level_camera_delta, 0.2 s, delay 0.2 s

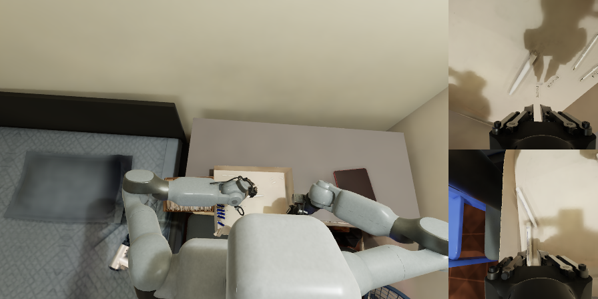R 286 1228 106, -30 91 -30, 4 32 95, 20. L 159 1229 284, 41 88 26, -55 1 84, 13. Camera 1289, 1 93 36, 100 -1 0

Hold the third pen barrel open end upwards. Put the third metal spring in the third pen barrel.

R501504499498501500499 L500509503500501502501
